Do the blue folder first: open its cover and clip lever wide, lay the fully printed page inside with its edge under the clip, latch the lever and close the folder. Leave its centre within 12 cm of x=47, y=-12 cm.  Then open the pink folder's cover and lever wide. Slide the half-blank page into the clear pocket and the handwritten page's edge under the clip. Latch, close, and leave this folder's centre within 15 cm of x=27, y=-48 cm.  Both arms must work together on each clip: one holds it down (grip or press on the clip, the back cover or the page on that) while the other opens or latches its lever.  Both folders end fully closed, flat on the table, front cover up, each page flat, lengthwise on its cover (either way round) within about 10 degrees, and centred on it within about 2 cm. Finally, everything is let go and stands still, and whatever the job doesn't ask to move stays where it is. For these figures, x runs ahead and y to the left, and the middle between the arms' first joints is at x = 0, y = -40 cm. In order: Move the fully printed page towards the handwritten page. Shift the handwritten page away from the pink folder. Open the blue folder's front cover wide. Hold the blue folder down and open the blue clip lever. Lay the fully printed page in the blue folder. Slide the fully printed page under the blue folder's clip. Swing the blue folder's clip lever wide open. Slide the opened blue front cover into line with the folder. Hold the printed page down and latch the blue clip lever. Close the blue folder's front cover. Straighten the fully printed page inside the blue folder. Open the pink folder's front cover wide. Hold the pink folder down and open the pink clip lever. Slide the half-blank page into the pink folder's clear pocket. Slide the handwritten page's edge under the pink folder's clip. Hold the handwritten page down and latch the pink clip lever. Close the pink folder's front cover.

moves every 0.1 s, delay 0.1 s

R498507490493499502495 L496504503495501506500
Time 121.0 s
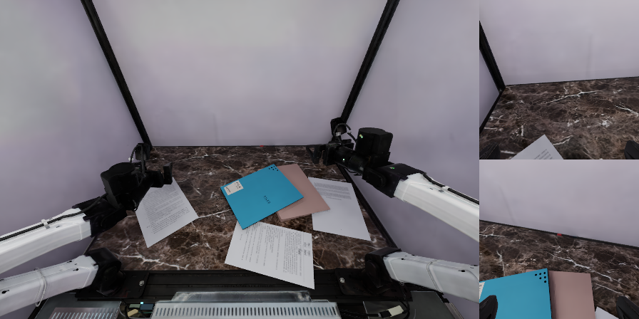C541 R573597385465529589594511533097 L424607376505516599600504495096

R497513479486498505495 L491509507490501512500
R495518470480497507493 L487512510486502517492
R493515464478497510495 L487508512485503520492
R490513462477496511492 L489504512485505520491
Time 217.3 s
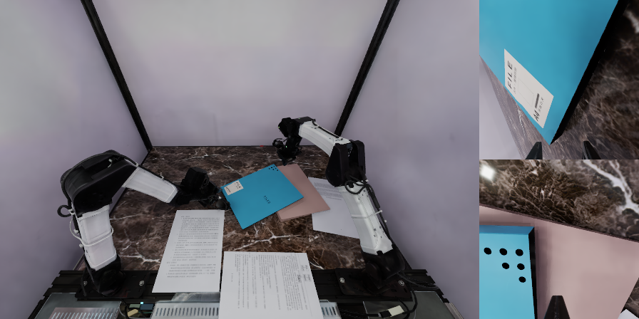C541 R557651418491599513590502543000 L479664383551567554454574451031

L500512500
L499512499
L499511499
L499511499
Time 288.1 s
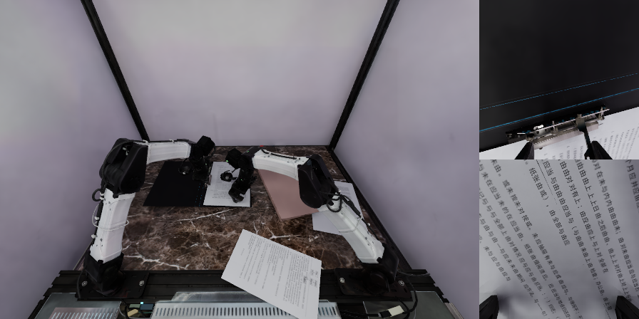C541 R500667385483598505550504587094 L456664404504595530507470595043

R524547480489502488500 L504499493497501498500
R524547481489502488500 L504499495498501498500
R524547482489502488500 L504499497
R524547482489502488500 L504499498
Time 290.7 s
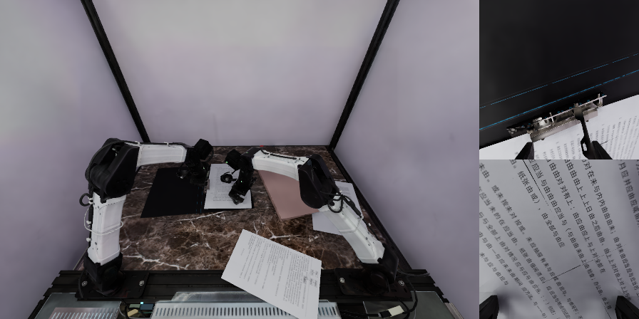C541 R501667383485599505549503587094 L457662396510594532510467594043

R523547488494503487500 L489490521510497503500
R523547488494503487500 L481500524508495505500
R524547488494504487500 L479502525508494506500
R524547489494504487500 L479501525508494506500
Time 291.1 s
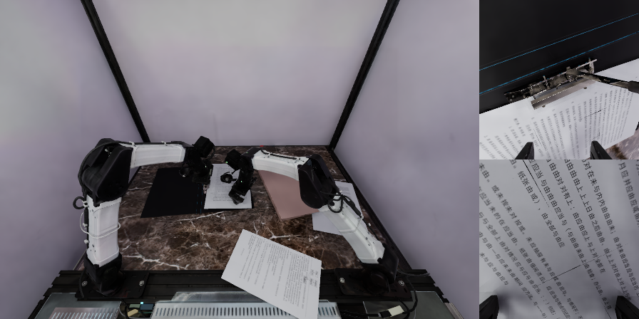C541 R501667383485599505549503587094 L462657395516593534512464592043

R524547489494504487500 L480501523508494506500
R524547489494504487500 L480502520507494507500
R524547488494503487500 L482504515505495506500
R524547488494503487500 L488505508502496506500
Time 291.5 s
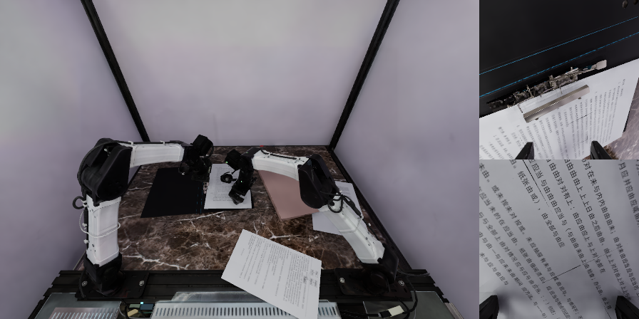C541 R501667383485599505549503587094 L459656400514591540510459590043

R524547488494503487500 L493506503500498504500
R524547489494504487500 L497506499499499503500
R524547489494504487500 L499502499
R524547488494503487500
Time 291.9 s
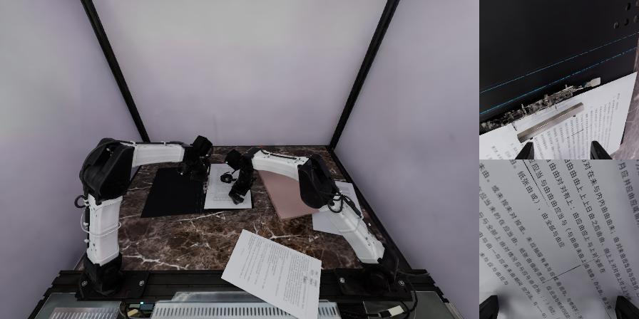C541 R501667383485599505549503587094 L457658401509590542510458590043

R524547488494503487500 L501498499
R524547488494503487500 L501498498
R524547488494504487500 L502498498
R524547489494504487500 L502498499
R524547489494503487500 L502498499
R524547489494504487500 L502498500
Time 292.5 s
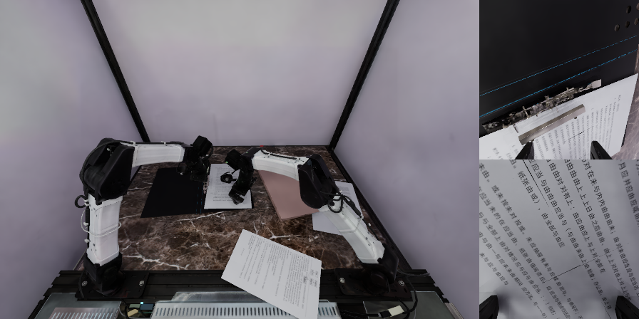C541 R501667383485599505549503587094 L456658401508591541510458590043

R524547488494503487500 L502497500
R523547488494503487500 L502497501
R524547488494503487500 L502497501
R524547488494503487500 L502497501
R524547489494504487500 L502497501
R524547488494503487500 L502497501
R520538490495503489500 L490496492499499500495
R516530492496502491500 L478496483496497501495
R512522494497502493500 L467495473494496502500
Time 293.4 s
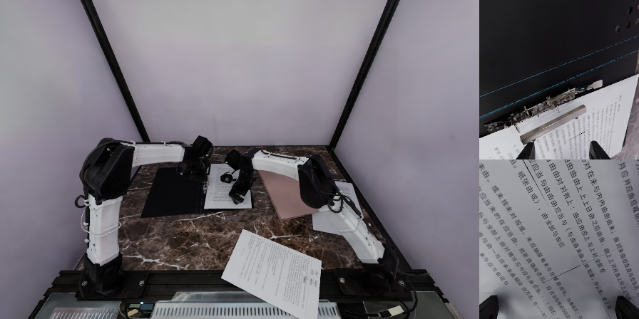C541 R501667383485599505549503587094 L456658401508591541510459591040

R513522494497502493500 L469496475494497502500
R509514496498501496500 L466496472494496502493
R505505499499501498500 L466500469493497502493
R502497500500500500500 L460504461491496503495
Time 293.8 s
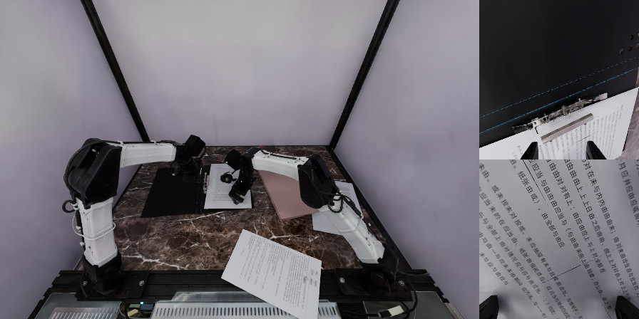C541 R501667383485599505549503587094 L448655395505592538507462592035

R501497500 L468503469492497503500
R501493500 L470502469493497502493
R501487500 L471504465493497502493
R501483500 L464508456491496502495
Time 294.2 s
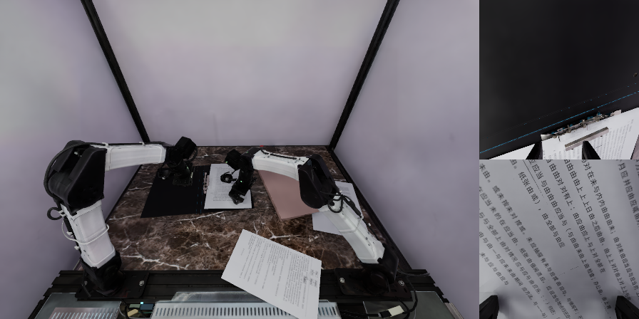C541 R501667383485599505549503587094 L439655388502594533504467594028

R502485499 L471506465492497502500
R504486498 L471504467493497501493
R505486497 L471506466492497501493
R504481498 L464510457490496502495
